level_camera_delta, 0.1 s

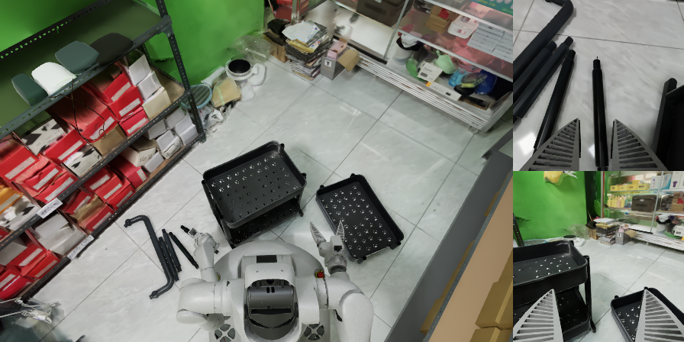R 274 1257 484, -1 38 93, 100 0 1, 119. L -368 1650 546, -32 88 35, 63 -8 78, 45. Camera 1786, -2 85 52, 100 3 0

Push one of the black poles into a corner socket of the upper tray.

R500500500500500500501 L505534518494493504502
